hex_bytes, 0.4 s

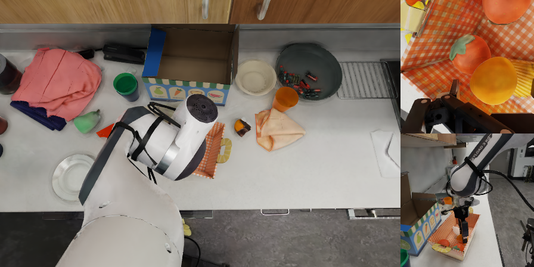R -110 737 168, -34 94 -6, 88 34 32, 88. Camera 795, 0 95 30, 100 -1 0

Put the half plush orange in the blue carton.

8038017E280680E80980B
